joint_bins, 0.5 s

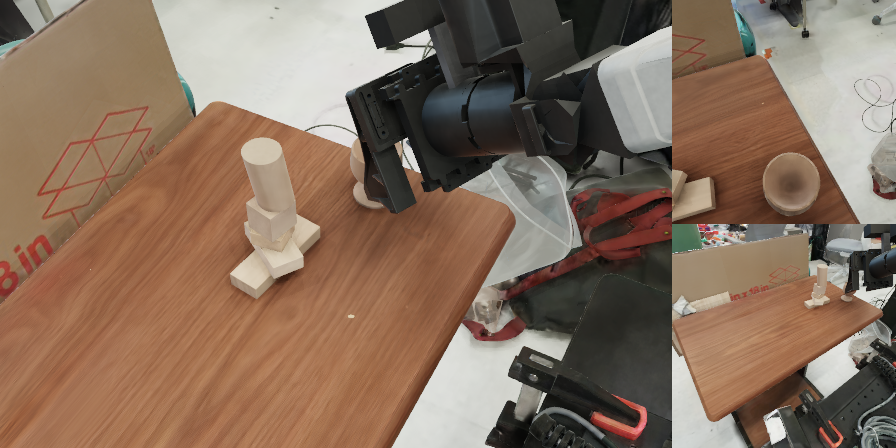R joints -22 125 82 5 0 0, 518 -205 63, 73 -29 -61, -37 -93 0, 73. Camera 288 292 572, 36 -59 -72, -85 -52 0

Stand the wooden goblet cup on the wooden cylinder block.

128 155 154 127 127 128 253
